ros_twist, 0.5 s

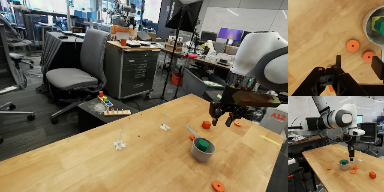R 532 -22 134, 1 -3 -100, 58 81 -2, 57. Camera 378 558 456, 67 -60 -44, -61 -78 13

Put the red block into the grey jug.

twist: {linear: {x: 0.068, y: -0.098, z: 0.000}, angular: {x: 0.00, y: 0.02, z: 0.19}}
gripper: {position: 0.057}
